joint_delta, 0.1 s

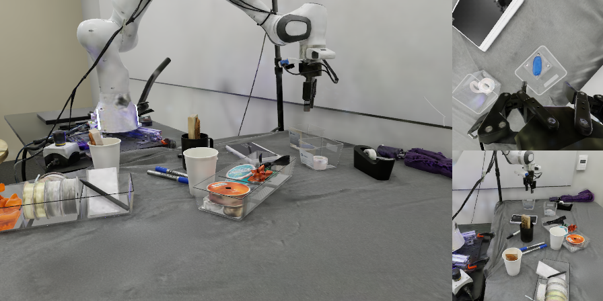R joints 32 41 19 -88 -16 127 26, 477 528 152, 1 0 -100, -49 87 0, 68. Camera 1236 -448 353, -75 59 -29, 62 79 0

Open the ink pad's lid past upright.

R497491504494505493499500
